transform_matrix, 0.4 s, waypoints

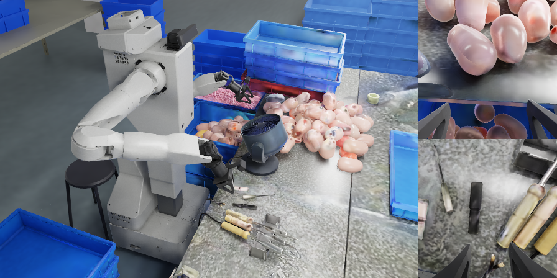R 496 -389 128, 48 13 -87, 25 -97 0, 38. L 355 452 90, 84 6 -53, 6 -100 -1, 76. Camera 805 -1510 1166, -28 78 -56, 94 34 0
right matrix: 0.843 0.247 0.477 0.496 0.212 -0.969 0.126 -0.389 0.494 -0.005 -0.870 0.128; gripper: 0.038
left matrix: 0.534 0.063 0.843 0.355 0.029 -0.998 0.057 0.452 0.845 -0.006 -0.535 0.090; gripper: 0.076

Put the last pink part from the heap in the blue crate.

right matrix: 0.845 0.247 0.473 0.494 0.213 -0.969 0.126 -0.387 0.490 -0.006 -0.872 0.127; gripper: 0.039
left matrix: 0.504 0.116 0.856 0.419 0.053 -0.993 0.104 0.426 0.862 -0.007 -0.506 0.095; gripper: 0.086
